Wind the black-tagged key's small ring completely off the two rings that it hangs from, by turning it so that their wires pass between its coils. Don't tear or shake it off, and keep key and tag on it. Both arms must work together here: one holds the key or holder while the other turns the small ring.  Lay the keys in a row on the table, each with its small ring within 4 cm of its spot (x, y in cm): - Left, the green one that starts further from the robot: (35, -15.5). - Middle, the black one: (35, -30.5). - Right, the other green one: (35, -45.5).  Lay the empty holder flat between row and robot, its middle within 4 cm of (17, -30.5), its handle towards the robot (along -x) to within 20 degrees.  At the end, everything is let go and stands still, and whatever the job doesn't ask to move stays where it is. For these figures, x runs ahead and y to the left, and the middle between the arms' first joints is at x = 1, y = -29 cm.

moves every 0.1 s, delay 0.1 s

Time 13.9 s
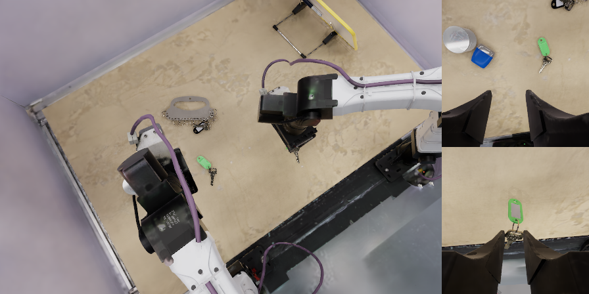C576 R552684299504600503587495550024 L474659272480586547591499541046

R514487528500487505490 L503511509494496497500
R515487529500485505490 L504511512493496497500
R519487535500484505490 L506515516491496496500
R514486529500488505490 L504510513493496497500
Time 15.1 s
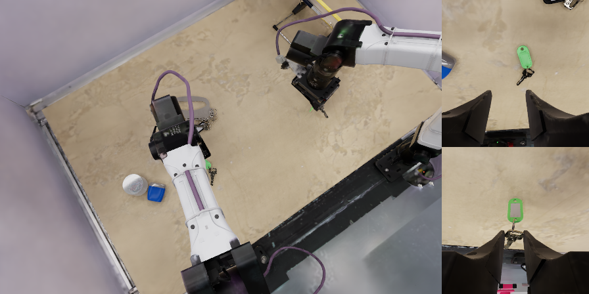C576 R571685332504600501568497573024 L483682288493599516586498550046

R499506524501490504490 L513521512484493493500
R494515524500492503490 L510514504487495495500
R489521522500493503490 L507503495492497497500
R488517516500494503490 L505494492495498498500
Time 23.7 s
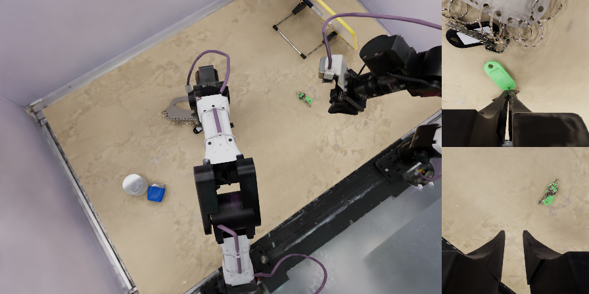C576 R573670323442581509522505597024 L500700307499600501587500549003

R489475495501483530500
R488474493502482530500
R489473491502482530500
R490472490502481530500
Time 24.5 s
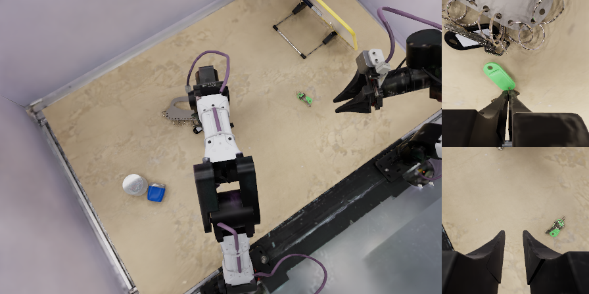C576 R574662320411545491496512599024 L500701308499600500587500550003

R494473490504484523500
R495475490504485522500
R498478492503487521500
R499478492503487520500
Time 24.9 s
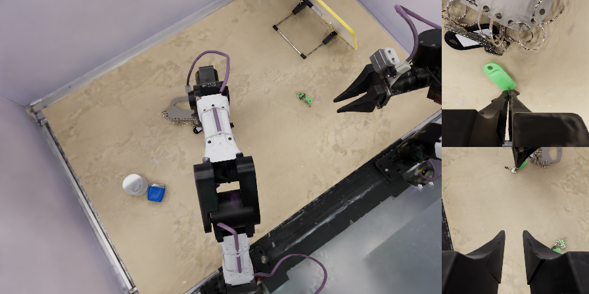C576 R573658319406527482484509598024 L500701308499600500587500550003

R499476491503487520500
R500476491503487520500
R500479492502489517500
R500482494502492512500
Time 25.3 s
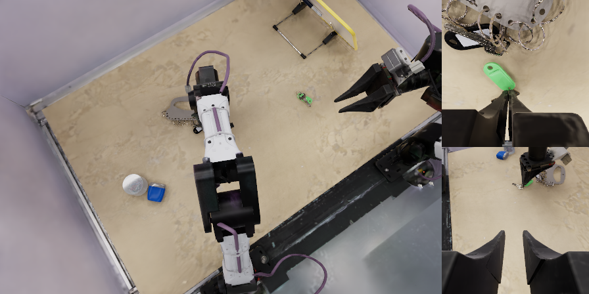C576 R573655318404512474474505597024 L500701308499600500587500550003

R500484496502494508500
R500488497502496505500
R501494498501498502500
R501498499
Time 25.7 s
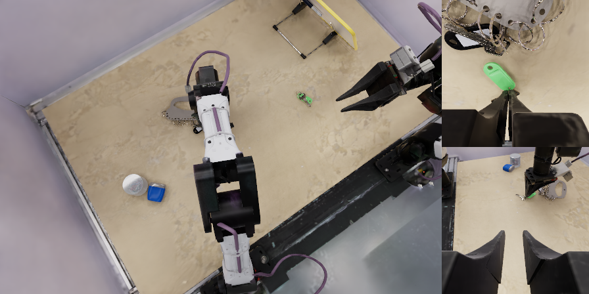C576 R573651317405504469469501595024 L500701308499600500587500550003

hold
hold
hold
hold
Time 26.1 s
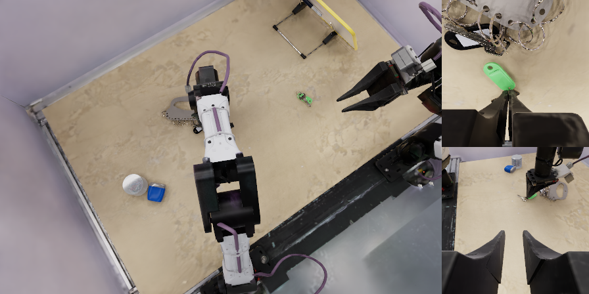C576 R573651316405504468468501595024 L500701308499600500587500550003

L500499500500500500534
L500498500500500500534
L500491500500500500528
L500483500
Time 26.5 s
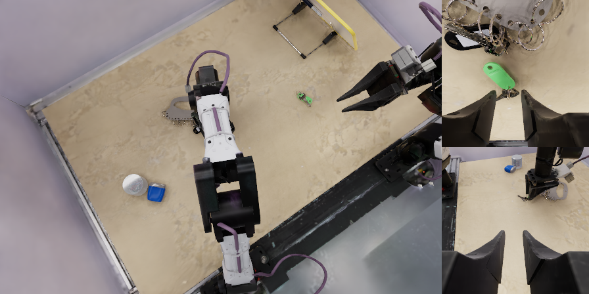C576 R573651316405504468468501595024 L500701308499600501587500550035

L500477499501499502500
L500475498502498504500
L500474497504497507488
L501469499507496510488
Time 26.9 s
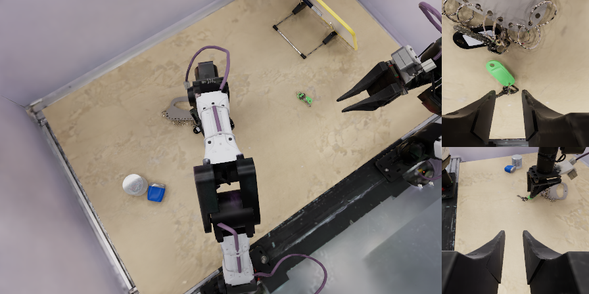C576 R573651316405504468468501595024 L500698309498600502587501550036

L501471503511494514491
L499477503513492517500
L497489503515490519500
L495496508517489521500
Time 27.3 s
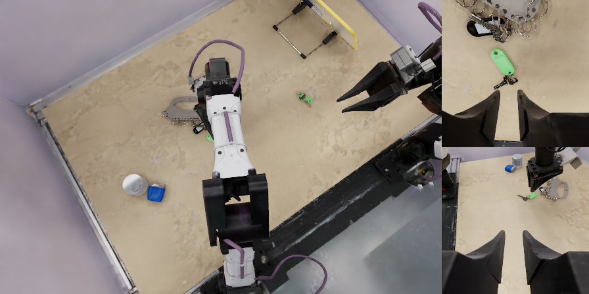C576 R573651316405504468468502595024 L500691309487599508585507552024

L493497513519489522500
L492495518522489523500
L491493519523488524500
L490492519524488524500
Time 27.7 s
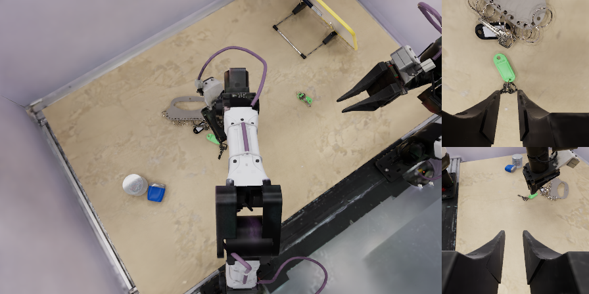C576 R573651316405504468468502595024 L501693310468593517580517558024

L490490520525488524500
L489490519525488524500
L490487515521490518500
L490486515521489518500
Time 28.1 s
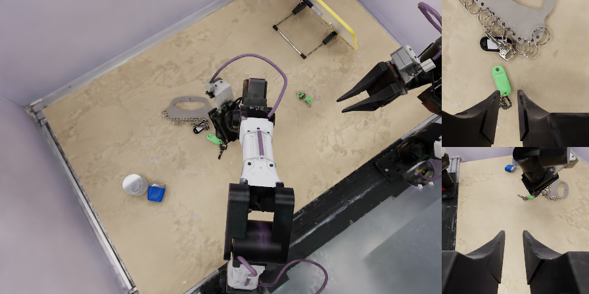C576 R573651316405504468468502595024 L500695313445579529571525566024

L490487514522489519500
L491489510518491516500
L493493509518491518500
L492494510518490519500
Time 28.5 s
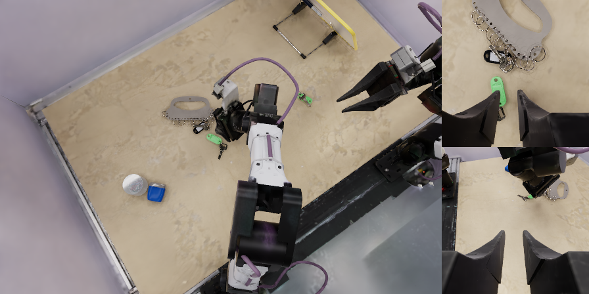C576 R573651316405504468468502595024 L499693317433565536563524574024

L492497507515491516500
L494500502510493511500
L493499499507495507500
L493497498506495505500
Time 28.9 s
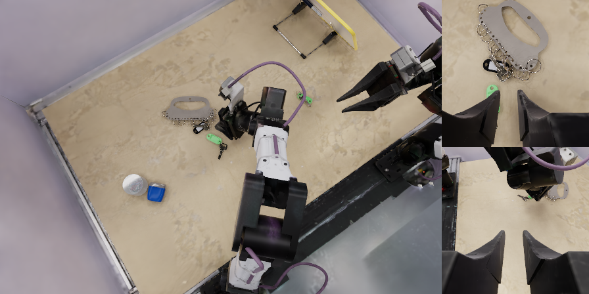C576 R573651316405504468468502595024 L499692319424552539557524579024

L494500497504496504500
L495501496503497503500
L496502496502498502500
L498501498
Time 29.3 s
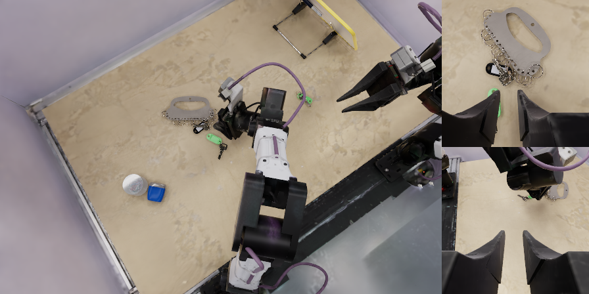C576 R573651316405504468468502595024 L498692319422549539554523581024

hold
hold
hold
hold
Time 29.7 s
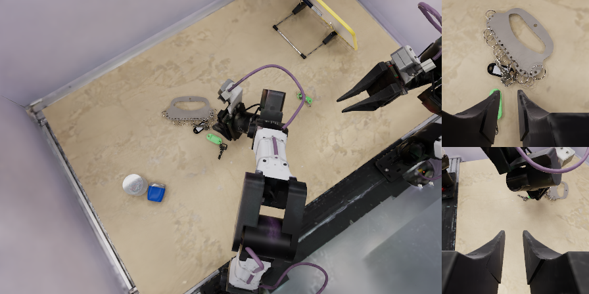C576 R573651316405504468468502595024 L497692319421547539553522582024

hold
L498503501498500500485
L496506503498501501485
L495508504497501501489
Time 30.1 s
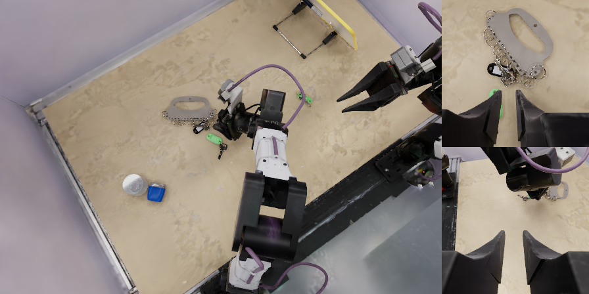C576 R573651316405504468468502595024 L497692319421547539553522582014

L494509505497501501500
L493509504496501502500
L491508505496501502500
L491506505497501501500
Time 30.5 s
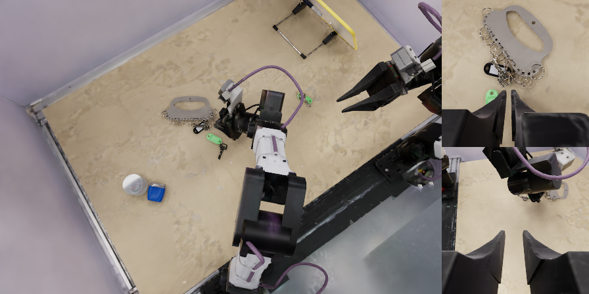C576 R573651316405504468468502595024 L497694319421547539554523581008

L492504504
L494501504
L496501503
L496501502
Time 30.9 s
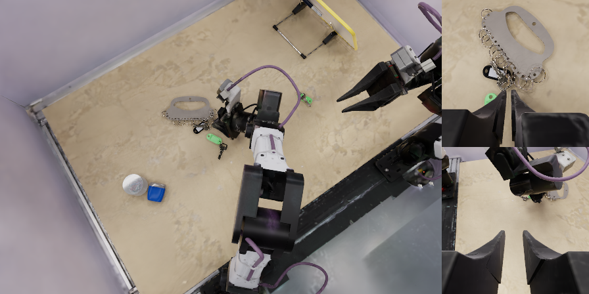C576 R573651316405504468468502595024 L496696320420547538553525581008

L496502502
L496502502
L498502502
L501500502
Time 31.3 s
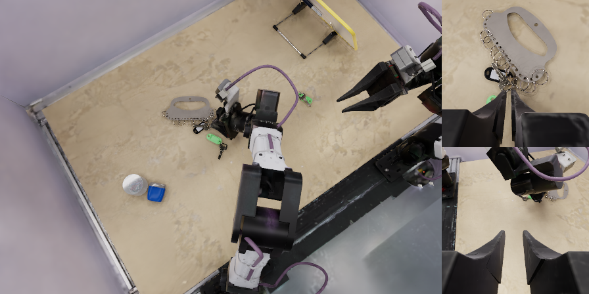C576 R573651316405504468468502595024 L494696320420547537553526580008

L502499503
L502499503
L502499502
L502500501
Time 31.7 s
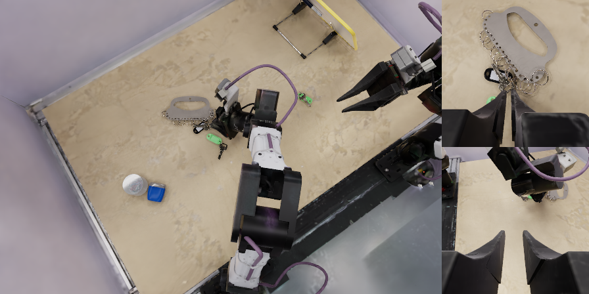C576 R573651316405504468468502595024 L494696320420547538554527580008

hold
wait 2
L498501501
L496503502
L496503502
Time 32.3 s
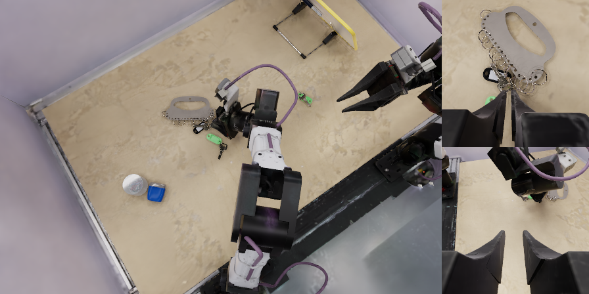C576 R573651316405504468468502595024 L494696321421548538554526580008

L494505502
L492506501
L494506500
L495505499
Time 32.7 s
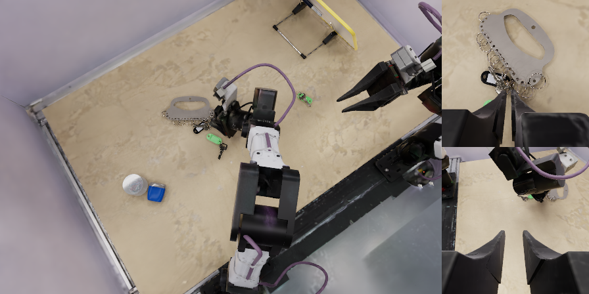C576 R573651316405504468468502595024 L493697322421547539554525580008

L497504499
L498504498
L498504497
L498504497
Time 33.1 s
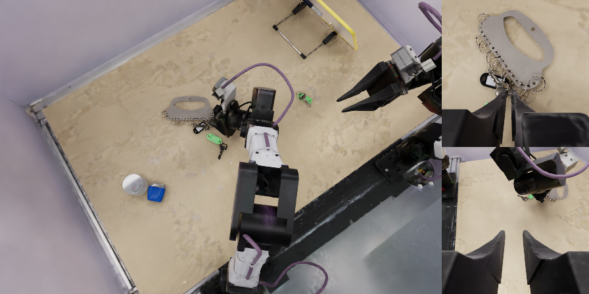C576 R573651316405504468468502595024 L493697322421547539554525580008

L498504497
L498504497
L499503497
L499502497
L500502497
L500502498
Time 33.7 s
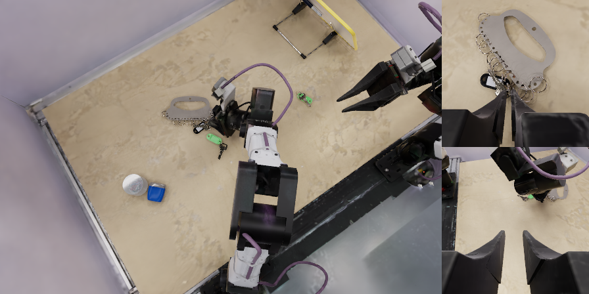C576 R573651316405504468468502595024 L492697322421547538554525580008

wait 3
L500501499
L499502499
hold
hold
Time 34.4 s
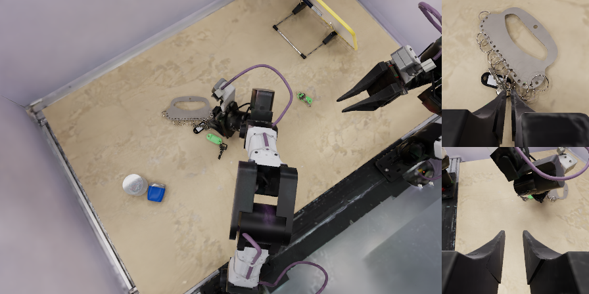C576 R573651316405504468468502595024 L492698321421548538554526580008

hold
hold
L500500500500500500492
L500500500500500500492
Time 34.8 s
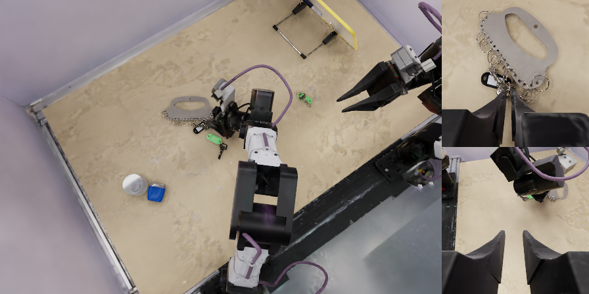C576 R573651316405504468468502595024 L492698321421548538554526580008

hold
hold
hold
hold
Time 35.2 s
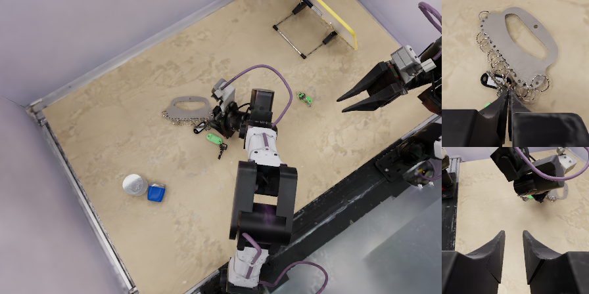C576 R573651316405504468468502595024 L492698321421548538554526580002

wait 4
R496499499500500500490 L498493501501495495498
R492499497500500499490 L495486501503490489498
R489498496501499498493 L493479503504485483498
R486499495 L492474503505481480498
R486503496500500496500 L494472498505481478498
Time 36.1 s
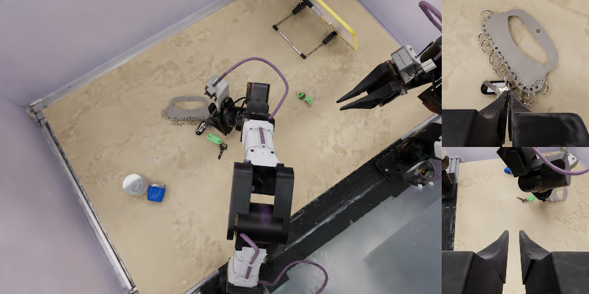C576 R572649316405504468468499595014 L490695323423554533549519585002

R486507496498500495500 L497473493504481477498
R486506496498501495500 L500474488503483476498
R486506496499501495500 L502470488504484476498
R487505496499501495500 L505463488506486475498
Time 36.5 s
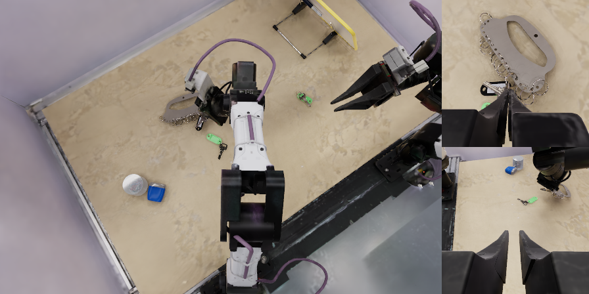C576 R567649314406506467467499594014 L488688325430568524536505593002

R486505497500501495500 L507456489508488474498
R486505497499501495500 L510448489511490474498
R486506496499500495500 L511440490513491473498
R487506495499500495500 L513437490515492473498
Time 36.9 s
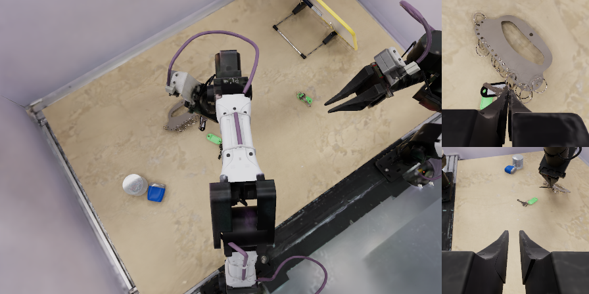C576 R564648314406509467467499594014 L488683323443580519526495596002

R487505495500500495500 L515437490514493472498
R487505495500500495500 L517444489513493472498
R487504495500500495500 L520448489511494471498
R487505495500500495500 L523455487510494471498
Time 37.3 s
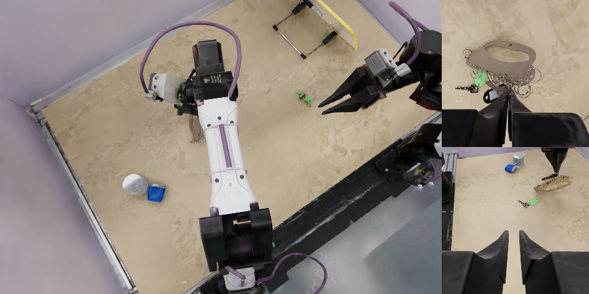C576 R560648312407512466466500594014 L489669321462589526515478597002

R487505495500500495500 L525459486508495470498
R487505494501500495500 L528465485507495470498
R486505494501500495500 L529468486506496470498
R487505494501500495500 L532472485505496469498
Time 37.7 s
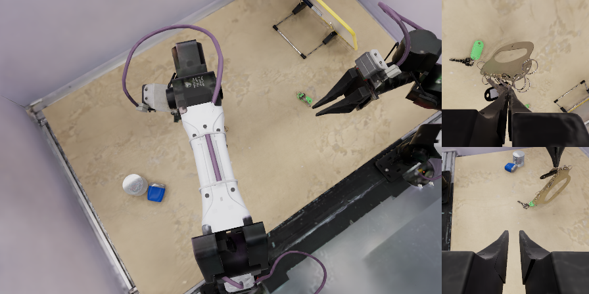C576 R556647311407515466466500594014 L493662318487595528500472596002

R487505495500500495500 L533476484504497468498
R487505495500500495500 L535479482503497468498
R487505494500499496500 L536482480501497467498
R487504493501499496500 L537482481501497467498
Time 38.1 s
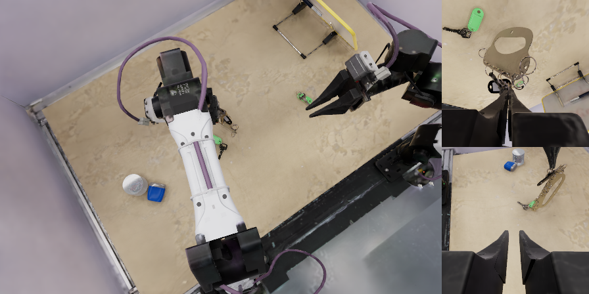C576 R552647310408518467466500594014 L499661315510595529489472595002

R487504493501499496500 L536481482501497467498
R487503493501499496500 L536480482502497467498
R487503494501499496500 L536478483503497466498
R487504494501499496500 L536477485503497466498
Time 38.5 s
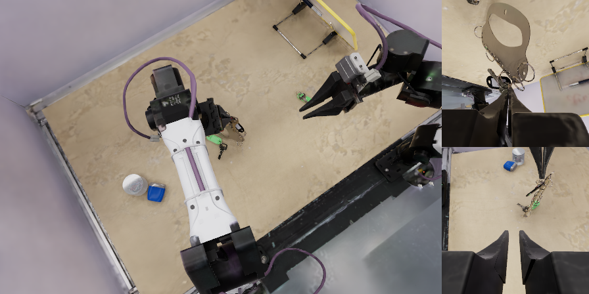C576 R548647309408521466466500594014 L506663309535590526478480596002

R487504493501499496500 L534475488504497466498
R487504492501499496500 L533474490505497466498
R487504492501499495500 L533474489505497466498
R491505494501499496500 L526472493505498473498
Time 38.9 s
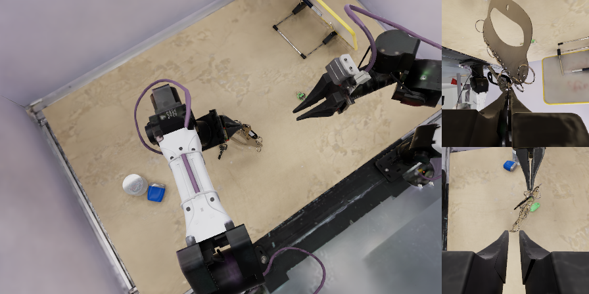C576 R544647308409523466465500594014 L513664305554580526471489595002

R492505495501499496500 L523471495506498475498
R493506494501499497500 L521470496506497476498
R492505493500499497500 L521474493504497476498
R494504493 L517474494504498480498
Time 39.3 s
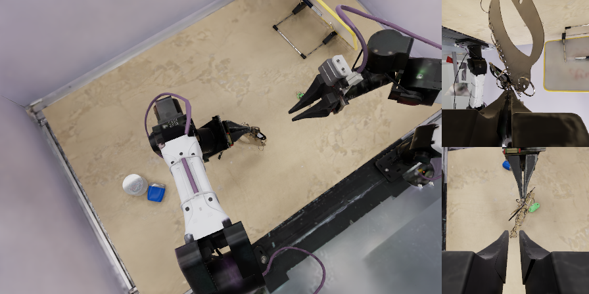C576 R541647308409525466465500594014 L519664303570566528467495594002

R495503494 L514472497505498482498
R495503494500499497500 L513471497505498483498
R494503494500498497500 L514473495504498482498
R493503493500498497500 L514474494503498481498
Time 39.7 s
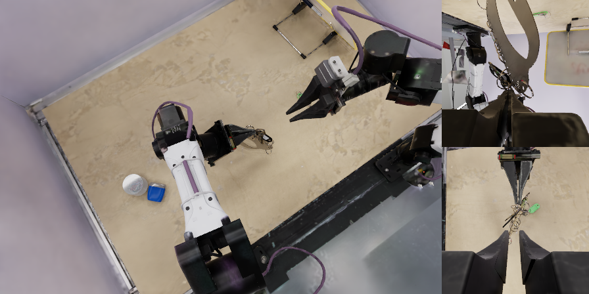C576 R540646307410526466465500594014 L522664301576558529466498594002

R494504493500498497500 L514474495503497481498
R496505493 L512473497503498484498
R498505494 L509473498504498487498
R499505495 L507472500505499489498
